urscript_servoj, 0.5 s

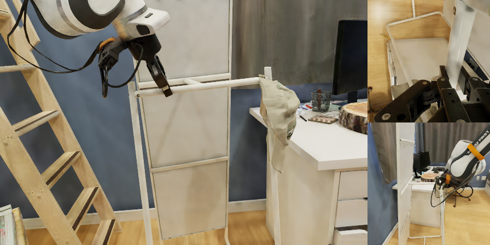R joints 2 -14 16 -156 6 171 44, 488 144 256, 46 11 -88, 43 84 33, 20. Camera 130 -415 349, 56 78 -28, 79 -60 -8
servoj([0.0312, -0.2493, 0.2873, -2.7278, 0.1114, 2.9808, 0.7765])
rq_move(197)

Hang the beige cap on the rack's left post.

servoj([0.0259, -0.2486, 0.2931, -2.7289, 0.1154, 2.9845, 0.7759])
rq_move(126)
